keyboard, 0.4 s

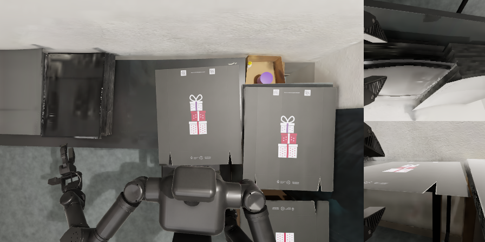R 111 1283 -329, -25 27 93, 7 96 -26, 85. L -774 1197 -186, -31 50 81, 0 -85 52, 59. Camera 1311, -8 100 -2, 100 8 0

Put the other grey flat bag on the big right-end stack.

R> a12 f2 w51 i2
